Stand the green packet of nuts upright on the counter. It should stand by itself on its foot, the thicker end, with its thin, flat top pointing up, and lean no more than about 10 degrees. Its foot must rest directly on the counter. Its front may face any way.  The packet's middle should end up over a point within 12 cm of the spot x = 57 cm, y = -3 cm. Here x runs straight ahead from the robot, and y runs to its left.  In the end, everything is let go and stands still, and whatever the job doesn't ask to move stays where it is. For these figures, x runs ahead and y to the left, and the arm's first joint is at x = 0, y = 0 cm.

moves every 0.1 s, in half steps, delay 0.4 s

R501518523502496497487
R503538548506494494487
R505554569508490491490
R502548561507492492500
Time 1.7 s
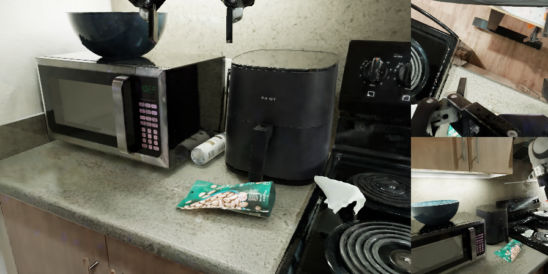C521 R497512353497596473401500511090e426433277

R501550563508494491488
R505550569509494489488
R505556576511492488490
R503544559509494489500
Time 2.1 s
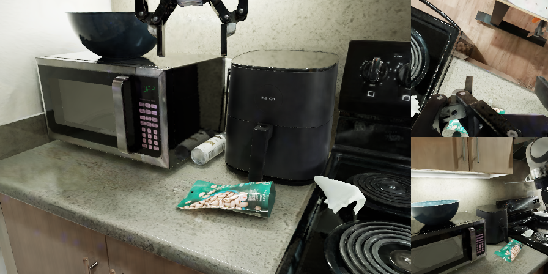C521 R498516358501597475400502507077e427432279

R505546560509494489487
R507548566507494488487
R509554574508492486490
R509544558507494488500
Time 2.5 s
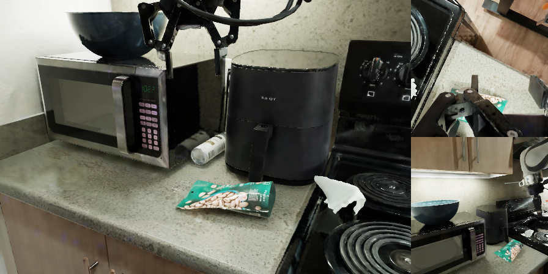C521 R498524368506598480400506503065e429432284

R510548560507492488487
R512550564508492486487
R512554573509490484490
R509544558505494487500
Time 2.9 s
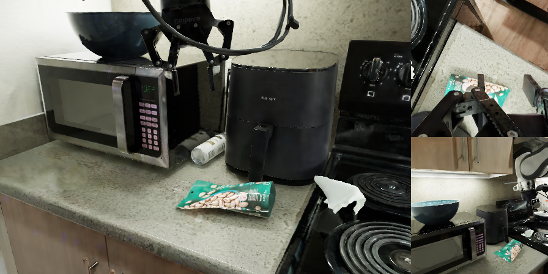C521 R498532379511598485401511499051e432432290

R507546561507494488487
R510548568508492486487
R511552578511490485490
R511542561507492488500
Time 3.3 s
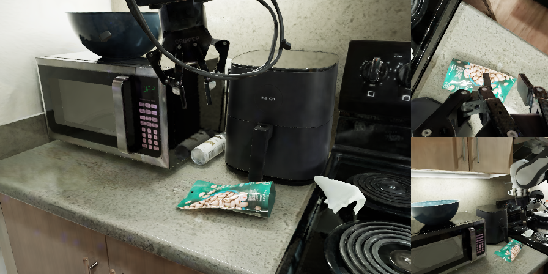C521 R498540388516598489401515494038e434432296

R509546565507494488488
R513546571508492486488
R512548580511492485490
R512542569507494488500
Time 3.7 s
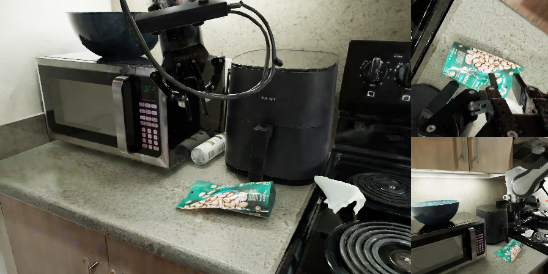C521 R499547397521598494403520490025e437433303

R512538564506494490487
R513532558506494490487
R513526555508496491490
R510522547507496492500
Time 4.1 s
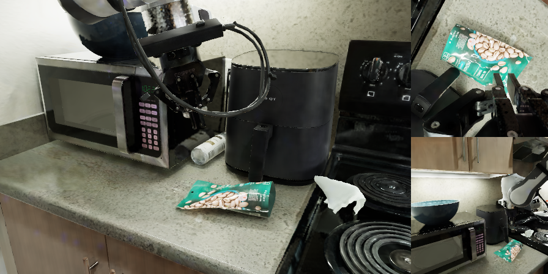C521 R499555405526597499404526487013e439435310

R509518542506498494500
R509514537504498493500
R508510534504498493500
R507510532504498493500
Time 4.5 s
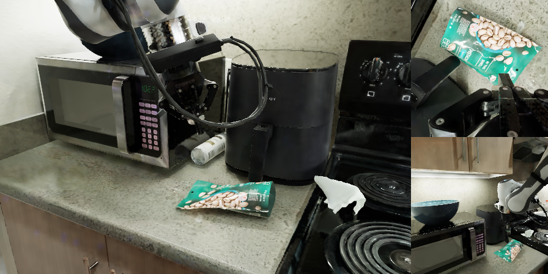C521 R500559411529596502405529485000e441437315

R508510530506498494500
R508510530506498494500
R507506525503498495500
R507502520
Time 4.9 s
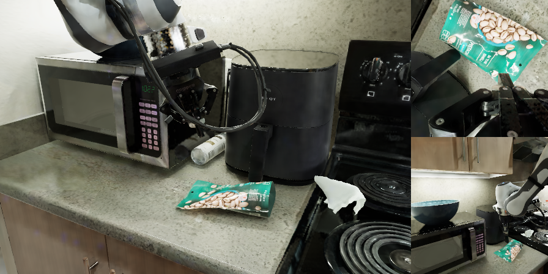C521 R500562415530595503406530484000e443438319

R506500517
R507498516
R507498513
R506498510
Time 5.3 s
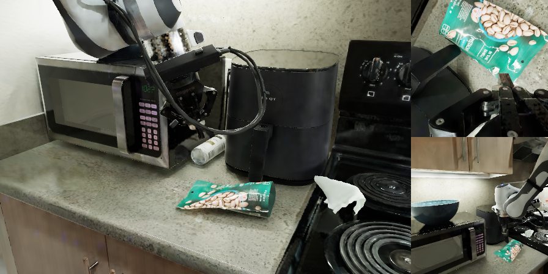C521 R500563417531595504407531483000e443439321

R503500506
hold
hold
hold
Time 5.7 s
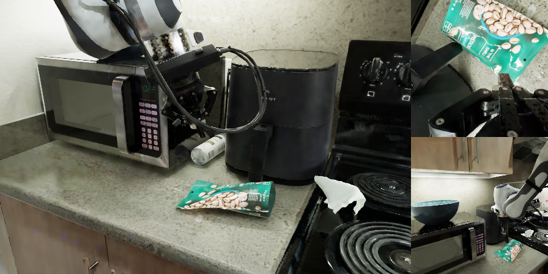C521 R501563418532594505407533483000e443440322

hold
hold
R516516512503486495500
R532532525507472488500
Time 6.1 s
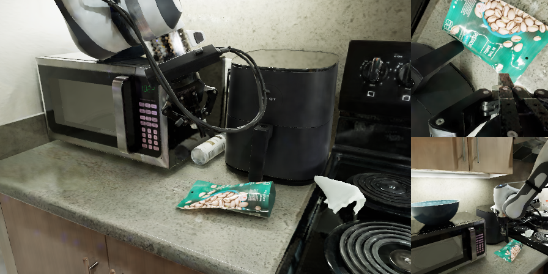C521 R501563419533594505407533483000e444440323

R544550532509460484500
R549562532509456484500
R550564533506454485500
R552562534506452485500
R555556540507450483500
R558554544508450482500
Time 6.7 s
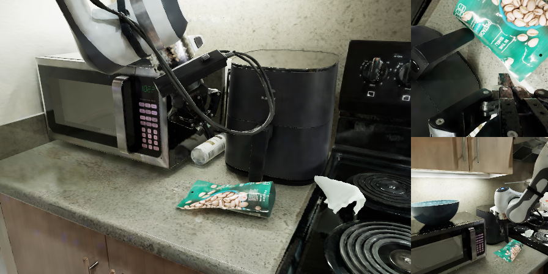C521 R506568424538591516414541470000e446443326

R556560543508454482500
R552566546508460482500
R540578539505474487500
R531590534504488489500
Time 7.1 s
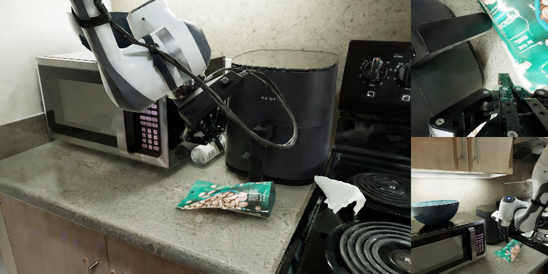C521 R513577429540587530428550452000e450449335

R521578532502494492500e421622616
R516566529502498492500e438602587
R518550526503502495500
R519530506505504496500
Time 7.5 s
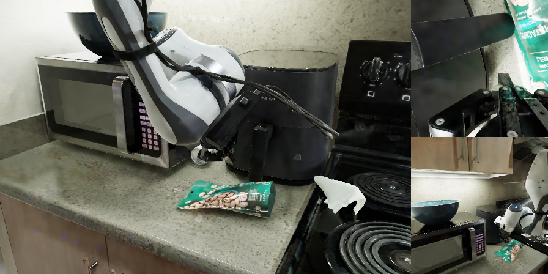C521 R519588431539583539438555444000e448461348

R521510491e480530519
R516496472
R507492456501504498500
R498490439500508500500
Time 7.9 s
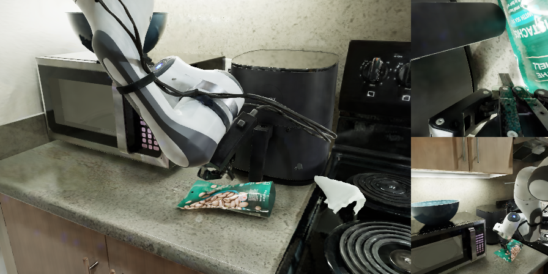C521 R518598433541583538440556443000e439473359

R493488432500512500500
R489490425499514502500
R489490422497516501500e478458478
R492492433497516501500e489456475
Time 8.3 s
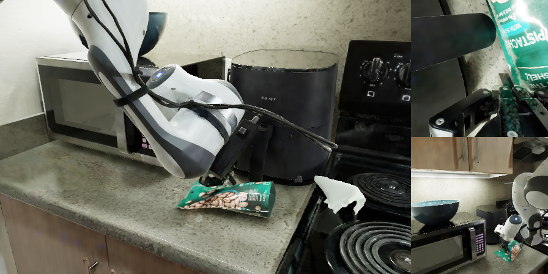C521 R519599429542582538439557445000e435476362

R493490439498514503500
R498490455495512504500
R504490472495512504500
R516490484495510504500
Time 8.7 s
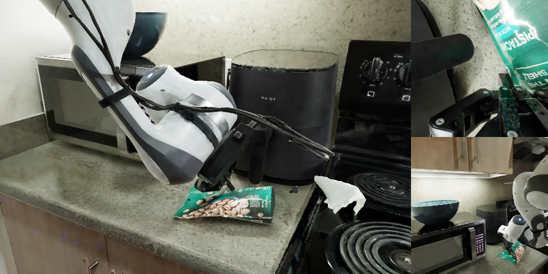C521 R517599422544583536436556448000e431475361

R526490487495508504500
R530490487495506504500
R533488486496504503500
R531488485
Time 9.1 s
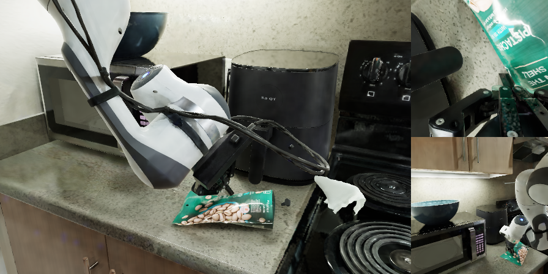C521 R516599418544583533433555451000e431472360

R528488486
R527488488496502500500
R526488490e543470472
R526488490
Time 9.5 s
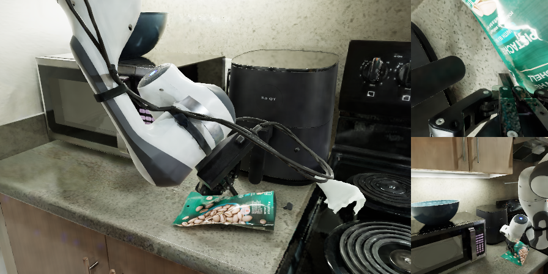C521 R519599417543585531430553453000e436469358

R522486489
R515484490
R509484492
R508484493
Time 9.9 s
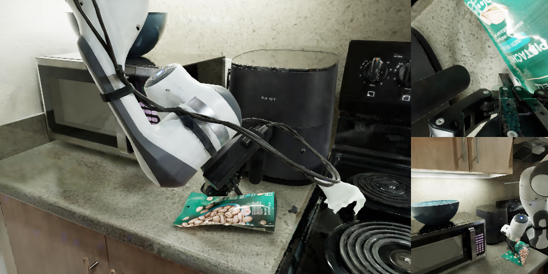C521 R522600417543585530430553452000e440469357

R507486492
R509486492
R506486490
R503490490
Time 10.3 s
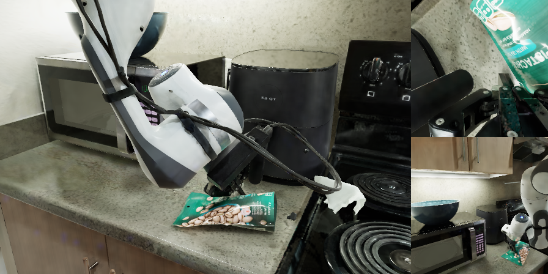C521 R523600417543585531430553452000e442468356

R500494491
R498498495
R497502498
R497504501
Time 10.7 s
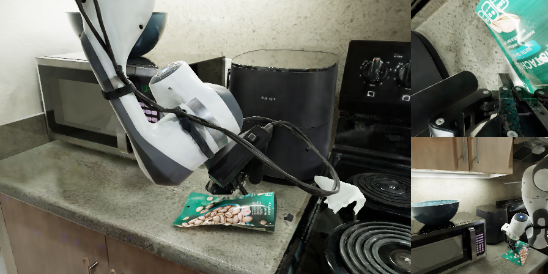C521 R525598416544585530429553453000e443466355

R499504502
hold
hold
hold
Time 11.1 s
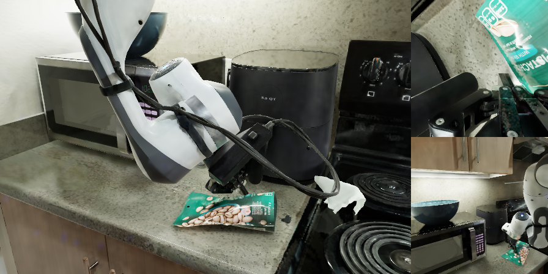C521 R524597415543585529429552452000e443465353

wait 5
R503502502
R504502500
R504502500
R503500502
R503500504
R503498504
hold
hold
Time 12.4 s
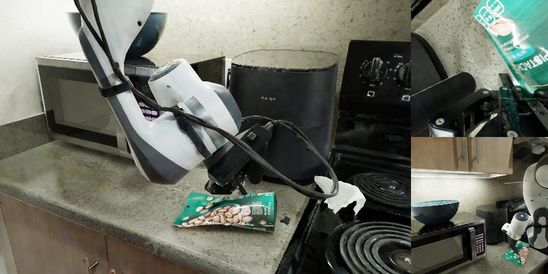C521 R524598415543585529429552452000e443465354

hold
hold
hold
R487500490501508503500
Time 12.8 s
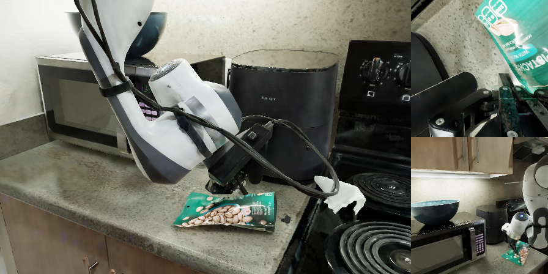C521 R524598415544585529430553452000e442465354

R474500481500516504500
R459500463499520502500
R445498446500520500500
R439498433501518498500
R438500426502518497500
R444504420504518497500
R450504417504518497500
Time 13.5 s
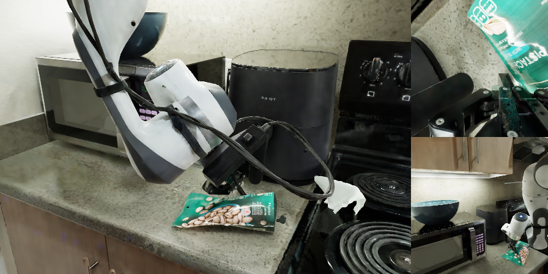C521 R522597413546585527427553457000e437465354

R457506416505518496500
R463506419505516496500
R470504430505514496500
R476504441505512496500
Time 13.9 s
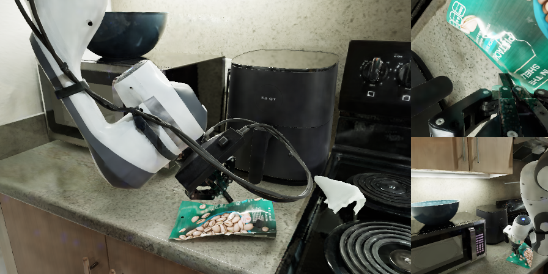C521 R514597405550583523425555464000e423466355

R484498454506508494500
R487494465505506491500
R492462477507504488500
R493434484509502484500e435488465
